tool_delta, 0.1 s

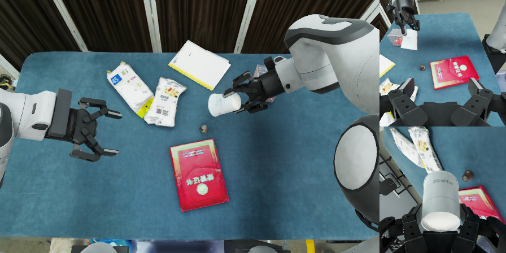R 141 705 354, -82 54 -18, 56 68 -47, 58. L -174 586 204, 79 62 2, 0 4 -100, 85. Camera 873, 1 93 36, 100 -1 0

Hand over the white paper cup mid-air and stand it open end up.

R474491506514493489501 L503499515500518500500
